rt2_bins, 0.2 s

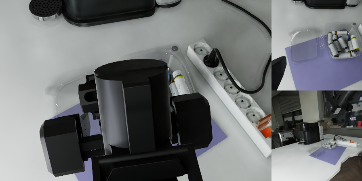R 373 -3 327, 75 1 -66, 3 -100 2, 86. Camera 150 16 749, 51 -9 -85, -17 -99 0

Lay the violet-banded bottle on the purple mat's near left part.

0 151 121 120 122 139 138 0
